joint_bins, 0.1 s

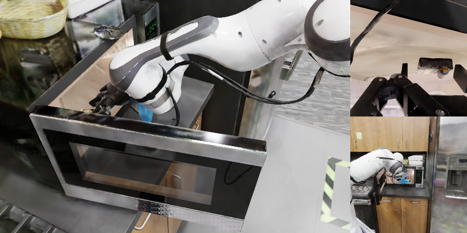R joints -19 64 45 -87 27 177 -83, 806 242 92, 52 58 -63, -74 67 0, 68. Camera 145 453 705, 56 -45 -70, -63 -78 0

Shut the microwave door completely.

119 123 134 117 128 131 127 193
